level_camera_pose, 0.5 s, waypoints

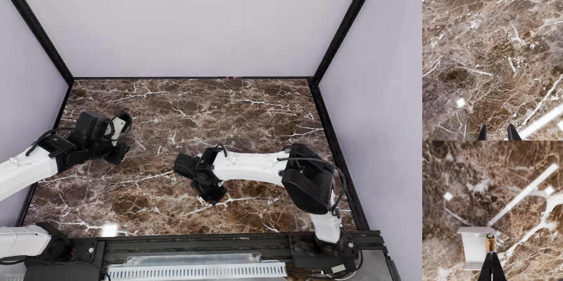R 10 809 276, 1 100 0, 72 0 -69, 0. L -268 702 401, 27 81 51, 88 0 -47, 21. Camera 838, 2 85 53, 100 -2 0
R503702319501600500572500431000 L433676350527581551588500453021

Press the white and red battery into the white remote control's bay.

R503703319501600500572499431000 L433676350527581551588500453020
